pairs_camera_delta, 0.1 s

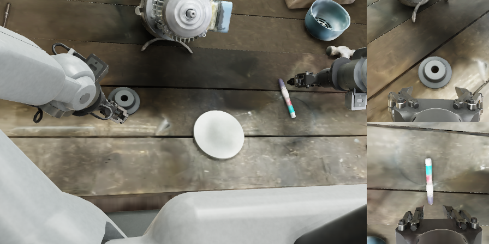R 321 -115 1002, -29 -4 95, -95 8 -29, 41. L -183 -42 885, 8 5 100, 81 58 -9, 89. Camera 850, 20 -43 -88

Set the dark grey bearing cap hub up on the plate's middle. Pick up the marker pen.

R: position x=-3 y=+1 z=+7 rotation rx=+0.3 ry=+0.3 rz=-1.1 grip=-1 | L: position x=+0 y=+0 z=+0
